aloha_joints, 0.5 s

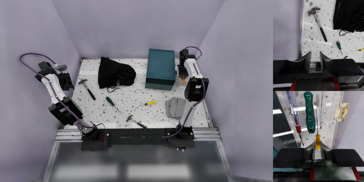R joints -4 121 109 -63 17 -2, 430 -382 117, 22 -30 -93, -10 -95 29, 17. L joints 36 93 93 -70 16 21, 287 475 203, 42 -2 -91, 19 -98 11, 30. Camera -173 12 964, 49 0 -87, -1 -100 0
[0.633, 1.627, 1.618, -1.213, 0.271, 0.372, 0.35, -0.067, 2.113, 1.909, -1.104, 0.293, -0.037, 0.20]

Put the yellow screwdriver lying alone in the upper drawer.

[0.633, 1.627, 1.618, -1.213, 0.271, 0.372, 0.35, -0.076, 2.114, 1.878, -1.073, 0.313, -0.032, 0.00]
